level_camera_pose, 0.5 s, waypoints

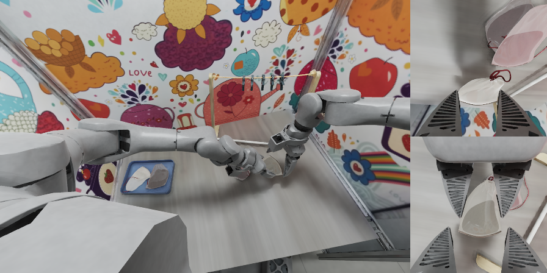R 224 704 343, -16 99 -6, -32 1 95, 118. L 181 717 334, 57 80 19, -32 0 95, 85. Base. Head 15 55. Camera 819, -11 80 59, 99 14 0
R556676336484599494468501595118 L545679333557580519468500595085 B500500500 E500500

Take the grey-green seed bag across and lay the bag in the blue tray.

R559670338484599495468500595120 L545679333557580519468500595079 E500499
